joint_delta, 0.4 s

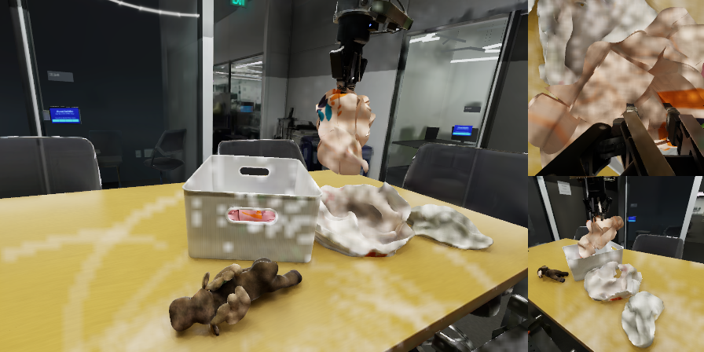R joints 9 2 0 -103 0 106 -13, 573 83 366, 0 1 -100, -36 93 1, 30. Camera 20 549 334, 87 -41 -26, -41 -91 6

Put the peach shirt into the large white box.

R532559521585494463687470
